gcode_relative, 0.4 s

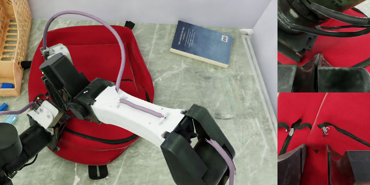R 397 106 65, 61 37 -70, 51 -86 -1, 32. L 312 84 100, 76 -64 -16, -65 -76 -2, 0. Camera 5 -4 760, 50 -12 -86, -5 -99 12

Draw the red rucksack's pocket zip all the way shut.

T1 G91 G1 X0.4 Y1.0 Z0.9 A0.0 B0.0 C0.0 S33.4
T2 G91 G1 X-2.5 Y1.5 Z-5.3 A0.6 B0.8 C-0.2 S0.0
